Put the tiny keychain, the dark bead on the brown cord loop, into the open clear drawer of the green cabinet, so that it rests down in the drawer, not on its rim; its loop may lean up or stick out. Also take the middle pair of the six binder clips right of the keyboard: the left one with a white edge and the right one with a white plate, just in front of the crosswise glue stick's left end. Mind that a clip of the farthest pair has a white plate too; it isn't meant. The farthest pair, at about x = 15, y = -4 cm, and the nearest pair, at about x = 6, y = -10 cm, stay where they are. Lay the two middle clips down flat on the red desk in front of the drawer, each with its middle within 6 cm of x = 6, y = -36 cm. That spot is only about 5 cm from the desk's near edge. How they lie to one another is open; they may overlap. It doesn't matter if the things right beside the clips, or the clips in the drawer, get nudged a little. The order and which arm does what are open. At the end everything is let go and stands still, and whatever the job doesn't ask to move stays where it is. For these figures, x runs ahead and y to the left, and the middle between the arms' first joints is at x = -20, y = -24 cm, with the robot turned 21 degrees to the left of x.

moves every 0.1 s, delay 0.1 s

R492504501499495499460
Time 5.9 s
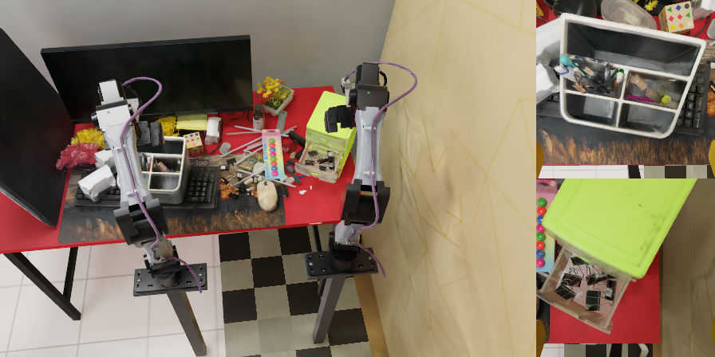C554 R562739469494588547599500512094 L415738456496588547599498512093

R485509501499490498460
R474515502498483496460
R469519503498479495471
R466519504499476494481
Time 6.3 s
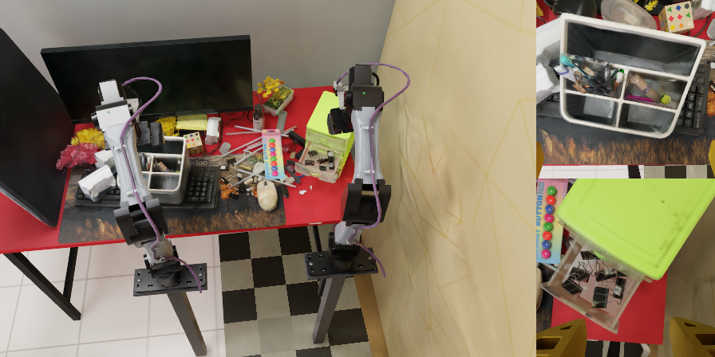C554 R556742469491590543598500522038 L415738456496588547599498512093

R466519506500475493495
R466520507500475493500
R466520508500474493500
R467521508499475493500
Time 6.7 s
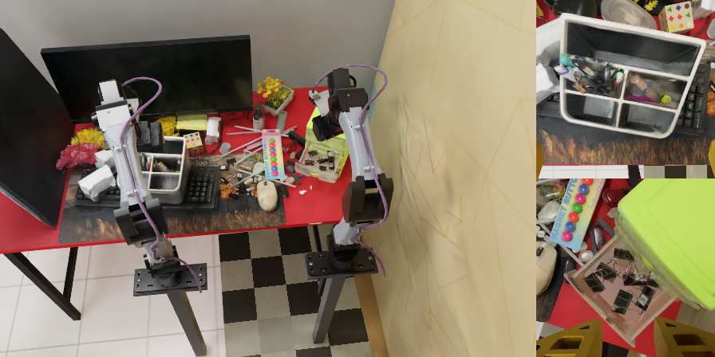C554 R544748469484591538588496547026 L415738456496588547599498512093

R466521507499474493500
R466521506499474493500
R466522505499474494500
R466522505499474494500
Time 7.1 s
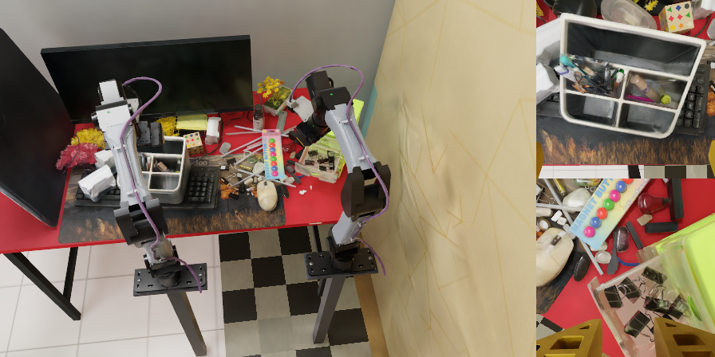C554 R533755471480593531573493568026 L415738456496588547599498512093

R466523505499474494500
R465523505499474493500
R465523504498474493500
R465522504498473494500
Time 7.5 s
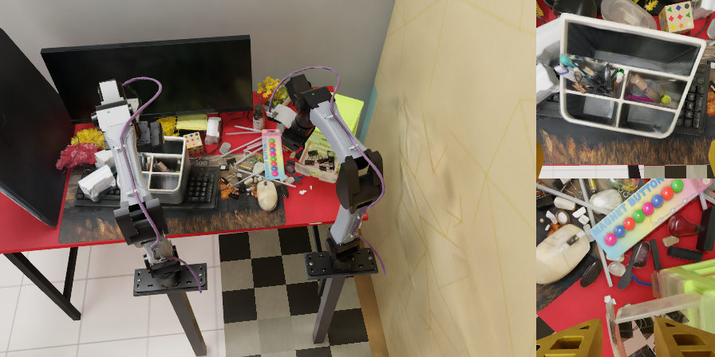C554 R522762472479595523552491585026 L415738456496588547599498512093

R465519506499473494500
R464514507501473495500
R462512507501473496500
R463514506500473496500
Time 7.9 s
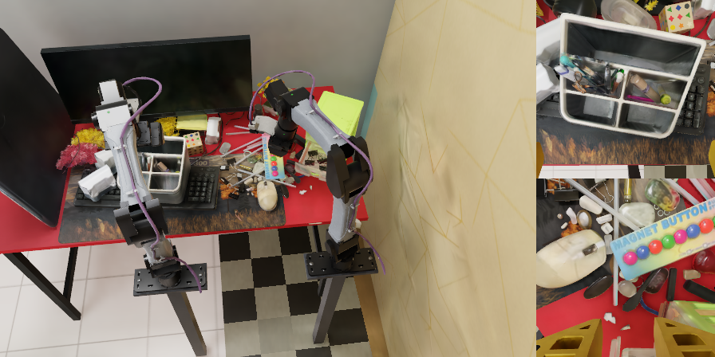C554 R511770473481597513527492596026 L415738456496588547599498512093

R464516505499473495500
R464517504499473495500
R464517502498472495500
R465517501498472495500
